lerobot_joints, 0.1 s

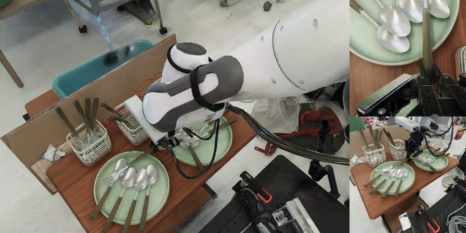R joints -30 32 28 -120 9 148 81, 580 42 54, 1 34 -94, 100 -5 0, 14. Camera 236 252 822, 42 -35 -84, -64 -77 0
{"j1.pos": -29.6, "j2.pos": 31.8, "j3.pos": 28.4, "j4.pos": -120.4, "j5.pos": 8.6, "j6.pos": 148.2, "j7.pos": 80.6, "grip.pos": 17}

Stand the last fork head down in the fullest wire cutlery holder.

{"j1.pos": -30.9, "j2.pos": 24.6, "j3.pos": 30.0, "j4.pos": -120.3, "j5.pos": 8.2, "j6.pos": 140.8, "j7.pos": 80.1, "grip.pos": 0}
